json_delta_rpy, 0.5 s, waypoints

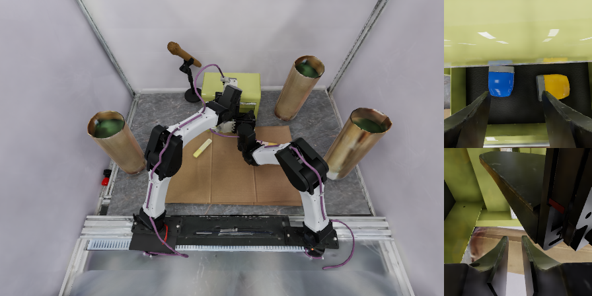R 491 -53 138, 99 8 -9, 9 -9 99, 16. L 518 52 134, 82 2 -58, -1 -100 -5, 56. Camera -98 6 853, 49 7 -87, 8 -100 -3

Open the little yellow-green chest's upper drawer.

{"right": {"position": {"x": 5.6, "y": 56.4, "z": -5.1}, "rotation": {"roll": -2.1, "pitch": 0.3, "yaw": -1.6}, "grip": 0.18}, "left": {"position": {"x": 21.0, "y": -3.9, "z": 36.6}, "rotation": {"roll": -2.5, "pitch": -7.8, "yaw": 2.4}}}
